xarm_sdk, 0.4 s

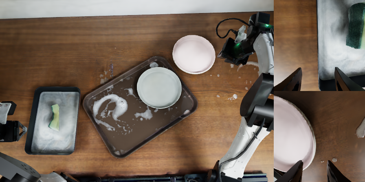R 475 -343 82, 23 24 -94, -39 -87 -31, 34. L 199 435 96, 24 -19 -95, -4 -98 19, 46. Camera 32 21 894, 35 -1 -93, -3 -100 0
right.set_servo_cartesian([474.5, -343.4, 82.1, -161.6, -6.0, -26.2])
right.set_gripper_position(303)
left.set_servo_cartesian([199.0, 434.7, 96.3, 168.9, -14.0, 0.2])
left.set_gripper_position(417)

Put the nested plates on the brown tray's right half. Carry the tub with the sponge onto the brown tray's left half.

right.set_servo_cartesian([477.8, -339.9, 73.5, -161.4, -6.0, -25.8])
right.set_gripper_position(313)
left.set_servo_cartesian([201.8, 433.3, 87.3, 168.9, -14.0, 0.2])
left.set_gripper_position(410)
